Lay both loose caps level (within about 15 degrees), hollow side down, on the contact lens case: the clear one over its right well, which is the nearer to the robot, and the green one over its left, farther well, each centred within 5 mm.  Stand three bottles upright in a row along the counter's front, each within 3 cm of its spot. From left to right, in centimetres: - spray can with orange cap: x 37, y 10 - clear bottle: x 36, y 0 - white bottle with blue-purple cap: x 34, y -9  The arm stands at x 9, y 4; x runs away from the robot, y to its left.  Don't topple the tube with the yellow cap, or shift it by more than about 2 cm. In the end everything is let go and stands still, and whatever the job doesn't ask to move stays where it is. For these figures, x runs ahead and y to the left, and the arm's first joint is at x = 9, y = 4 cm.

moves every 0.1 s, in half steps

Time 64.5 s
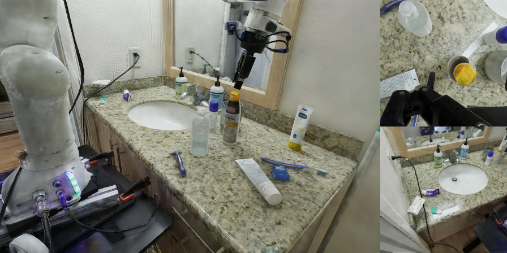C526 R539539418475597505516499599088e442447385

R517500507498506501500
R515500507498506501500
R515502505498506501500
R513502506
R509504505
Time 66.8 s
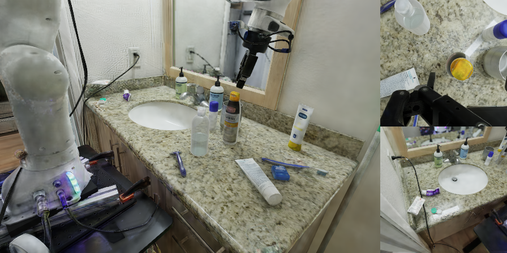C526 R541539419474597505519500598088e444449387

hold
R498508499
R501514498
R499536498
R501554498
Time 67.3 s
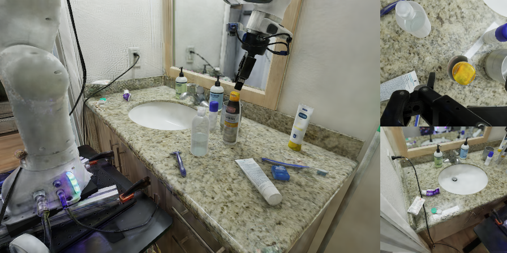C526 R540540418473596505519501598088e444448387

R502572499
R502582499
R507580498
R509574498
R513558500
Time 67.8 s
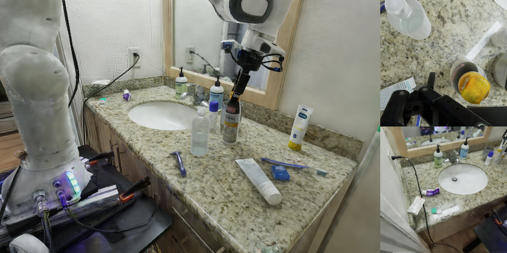C526 R537553417473596504520501598088e445449388

R516544501
R518528501
R518518501
R520512502
R520510502
R520510502
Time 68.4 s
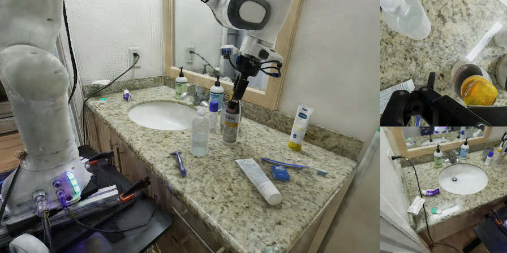C526 R537556417473596504520501598088e445449389

R518510501
R516510501
R513508500
R508506500
R506502500
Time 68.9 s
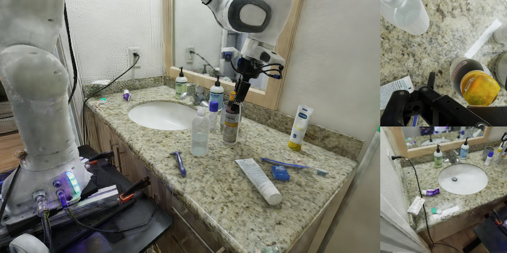C526 R539558417475597505519500598088e446450389

R504498501
R504494501
R504494501
R502496501
hold
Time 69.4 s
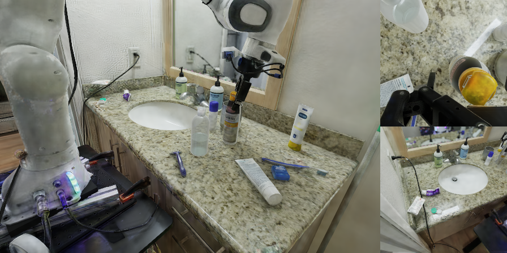C526 R540557418475597505518500598088e446450389

hold
hold
R499500498499500502460
R498500499499500502460
R498498499499500502460
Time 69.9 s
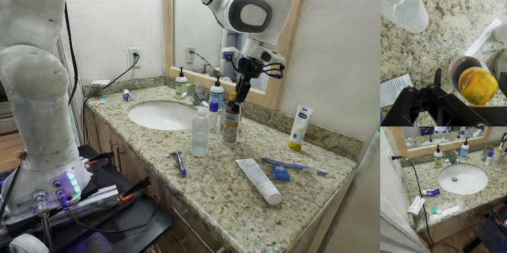C526 R540558418475597505518500598075e446450389

R496498499499500502460
R498498499499500502460
R498498499499500502460
R498498499500500500460
R498498499500500500460
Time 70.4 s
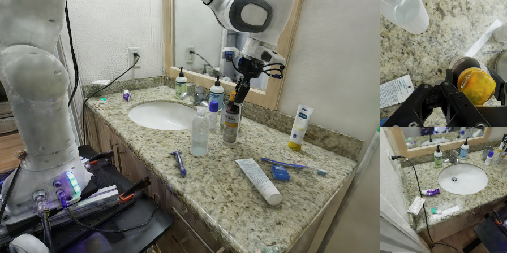C526 R539558418474597504518500598050e447451390

R498498499500500500460
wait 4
R500490500
R500482500
R494456500
R487434502
R447428509
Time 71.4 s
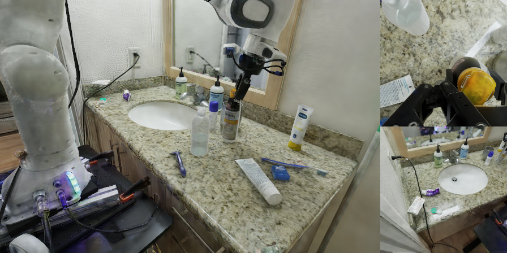C526 R539554418473596505518500598049e445449388

R407432512
R361454517
R327474519
R308492519
R304500520502502494490
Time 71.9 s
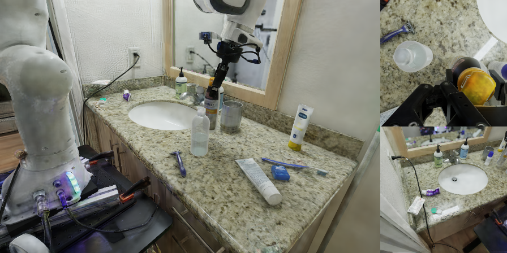C526 R518547421471596503517503598049e432443377

R306504521504502493490
R308504521505502491490
R310502520505502489490
R313502519503504489490
R316502520503504489490
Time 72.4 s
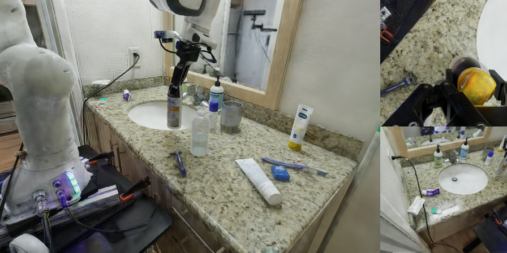C526 R488547426469595503517503598049e416439360

R319504518504504487490
R328506517504502487490
R337506515506504487490
R360518514505504489490
R379528514507506490490
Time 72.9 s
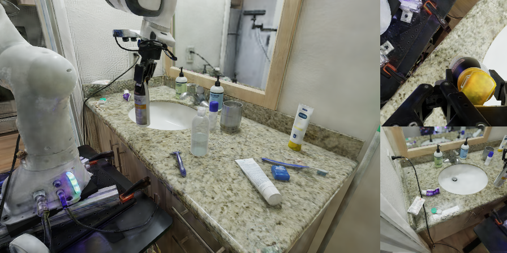C526 R455548429471596501516504599049e402443343

R418546509507506492490
R448558507507506492490
R474552505506506493490
R488542507504506493490
R493526508504504493490e489502501
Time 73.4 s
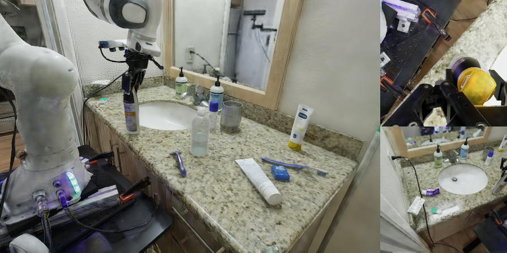C526 R447556429472596503517502599049e399445339

R497516510504504495490
R499510510504504495490
R502508507504504495490
R505508506504504495490
R505508506502504494490
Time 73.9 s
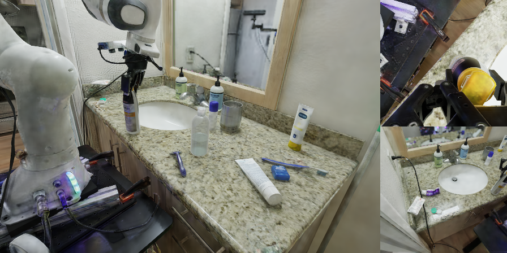C526 R446556430472596504517501599049e399445339

R503508503502504494490
R502506501
hold
hold
hold
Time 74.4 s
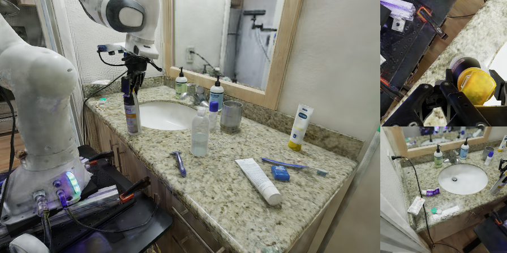C526 R447558431474597504519500598049e398445340

hold
hold
hold
hold
R499500498500498500538
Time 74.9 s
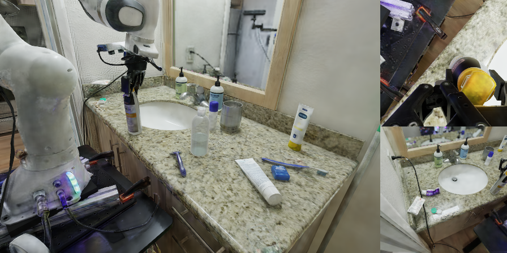C526 R447557431475597505519500598049e398445339

R499500498500498500538
R499500498500498500538
R499502498499498502531
R499504498498498501522
R497504497498498501513
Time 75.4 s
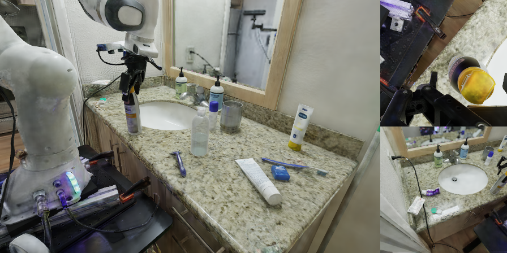C526 R447557431475597506519499598085e397445338

R499504498
R499504498
hold
hold
hold
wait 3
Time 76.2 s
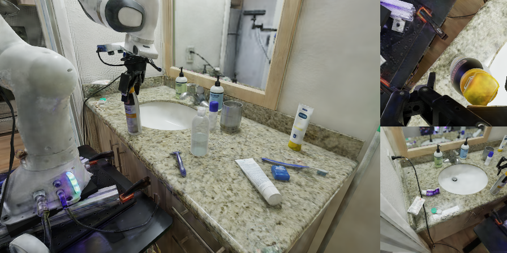C526 R446558430474597505519500598088e397445339

R502486501
R502474501
R503440503
R503408503
R535386490
R564376473
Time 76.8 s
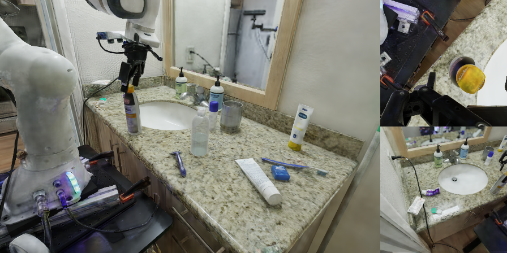C526 R448547430473596503516501599088e396446337

R616416447503506497500
R654462425502506499500
R679502412
R688524409
R691532415
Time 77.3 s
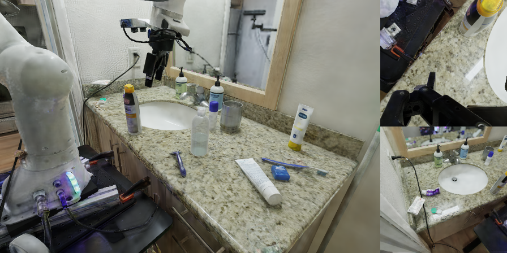C526 R473540416475597506519498598088e399445340

R694534425
R680532435
R668530442
R642524451
R620520461
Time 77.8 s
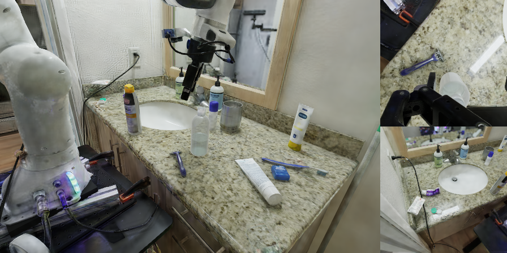C526 R499545404474596505519500598088e413440353

R591512475
R569508487
R547504495
R531500501
R522498503
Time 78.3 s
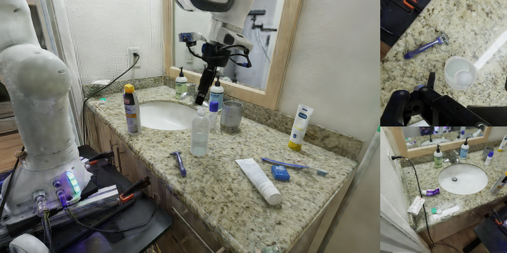C526 R509547400473596503518502598088e421440361

R516498503
R513496504505502497500
R513498504505502497500
R514498502
R510500501
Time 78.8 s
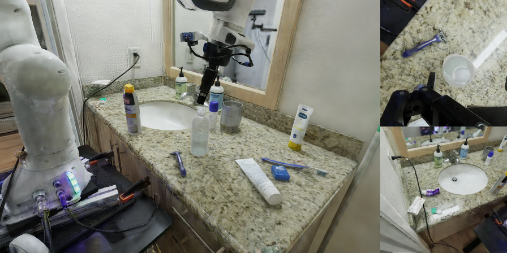C526 R510547400474596504518501598088e421440361

R506502502
hold
hold
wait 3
R498506499
R498514499
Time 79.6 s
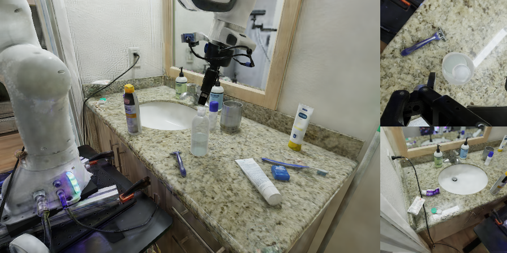C526 R511547400475597505519500598088e422440362

R497534497
R495554494
R492574491
R489586488
R489582488
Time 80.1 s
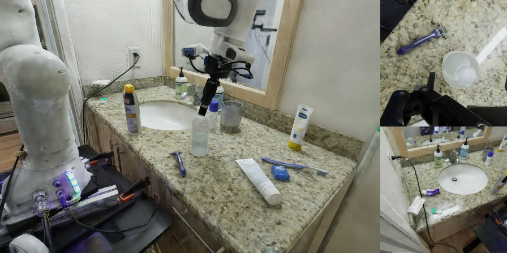C526 R512556400475597504518500598088e424440365

R489574488
R490554491
R492538493
R491520495
R492510498
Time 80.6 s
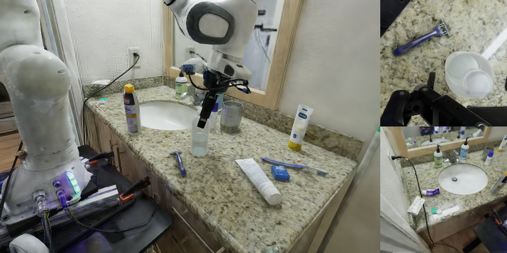C526 R512565399475597504518501598088e428441369

R490504497
R490504497
R490504497
R490504497
R490502497
R492500500
R494498500
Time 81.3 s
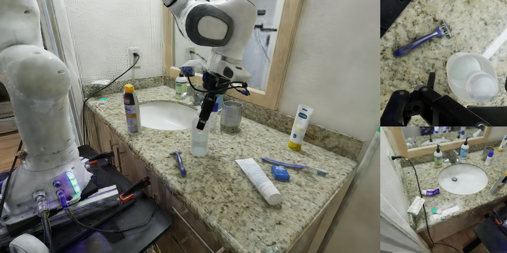C526 R511566398474597504518501598088e428441369

R496496501
R498494501
R498496501
hold
hold
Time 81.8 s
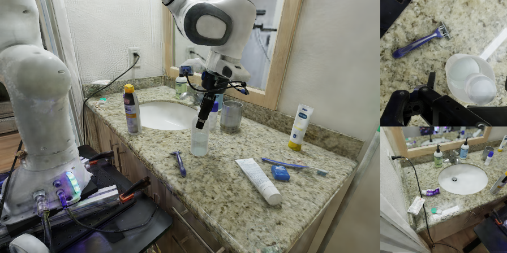C526 R510565399475597505519500598088e427440368

hold
hold
hold
R502500499500500500460
R502500499500500500460
R502500499500500500460
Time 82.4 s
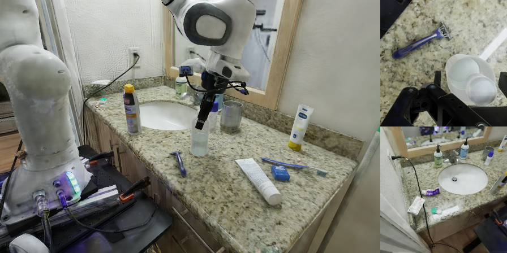C526 R510565399475597505519500598070e427440368

R502500499500500500460
R502500501500500500460
R502500501500500500460
R502502501499500502460
R502502501499500502460
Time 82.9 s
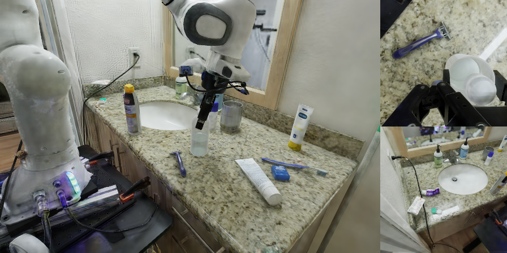C526 R510565398475597505519499598056e427440367

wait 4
R502492501
R502482501
R491454502
R482428505
R438426517
R395430529
R351450538
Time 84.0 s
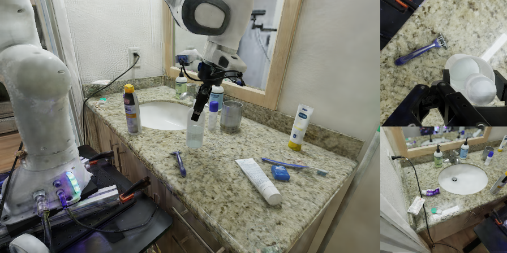C526 R504559401472596505518500598056e422440362

R320468542
R308482540500502494490
R310488535500504494490
R331500528500504492490
R356510521498504491490
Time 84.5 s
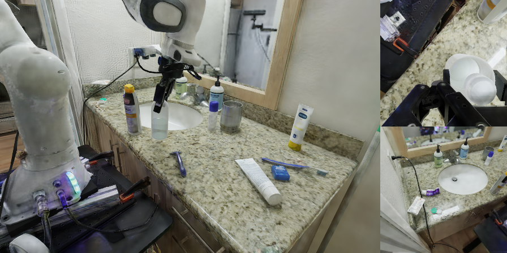C526 R474558410470595504517501599056e405441347

R400530512499504489490
R437546508501504490490
R467544505500506492490
R483536501500504494490
R493518502498504493490
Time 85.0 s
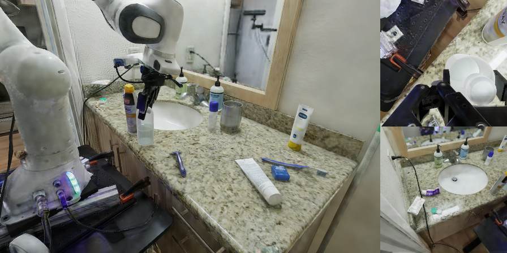C526 R463564411472596505517500599056e399444342

R499508504498504493490
R501502504498504493490
R501502504498504493490
R501502504498504493490
R501502504498504493490
hold
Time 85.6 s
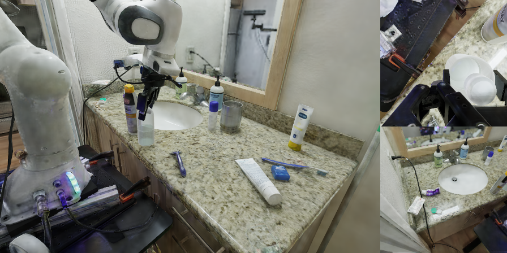C526 R463565412473596505518500598056e400444342

hold
hold
hold
R499500498500500500532
R499500498499500502532
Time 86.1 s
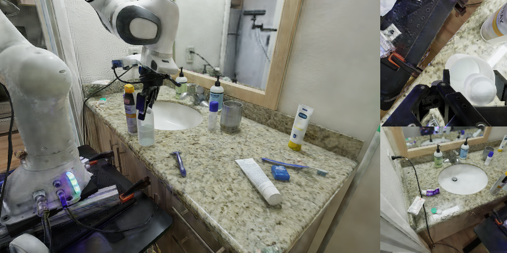C526 R463565412475597505519500598059e399444340

R501500498499500502532
R501500498499500502524
R502498499499500502516
R502498499499500502507
hold
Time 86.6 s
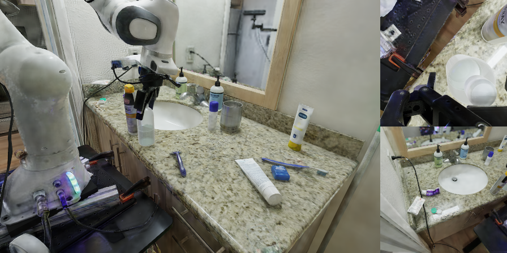C526 R463566412475597505519500598087e399444340

hold
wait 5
R502488499
R501480498
R500452500
R498428499
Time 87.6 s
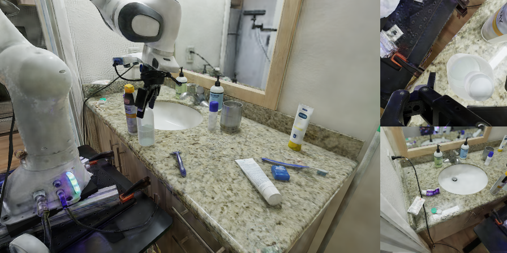C526 R464563411474596504519501598087e399444340

R512396510502498499500
R524372518503496497500
R566406545503490497500
R605448567501482496500
R632496588500476500500
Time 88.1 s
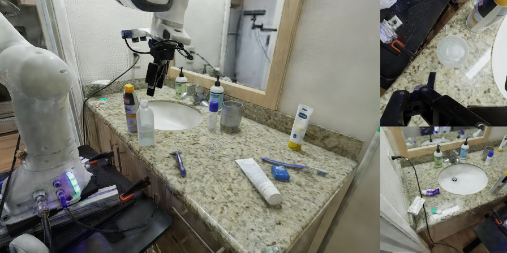C526 R474546416477597505515498599087e400444342

R652530598496472505500
R668550607494470505500
R680556611495470503500
R674552609496470501500
R669546605496470501500
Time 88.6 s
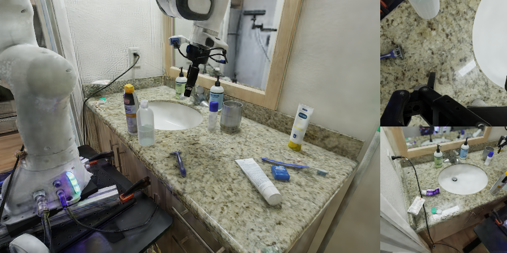C526 R498550429474597501501499600087e422439368

R649538595498472501500
R629532585498476501500
R602522570499480502500
R585516557501482502500
R561508541501486504500
